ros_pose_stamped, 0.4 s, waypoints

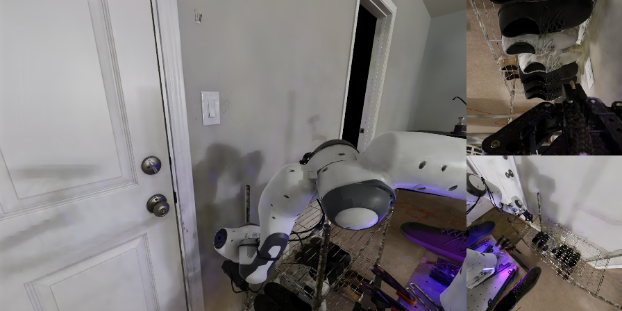R 565 140 -180, 3 -64 -76, 100 4 0, 5. Camera 70 629 533, 79 -55 -27, -58 -82 -3
pose: {position: {x: 0.5646, y: 0.1400, z: -0.1800}, orientation: {x: 0.649, y: 0.679, z: -0.237, w: 0.248}}
gripper: {position: 0.0053}

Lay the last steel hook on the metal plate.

pose: {position: {x: 0.5598, y: 0.1565, z: -0.1283}, orientation: {x: 0.648, y: 0.680, z: -0.239, w: 0.247}}
gripper: {position: 0.0005}
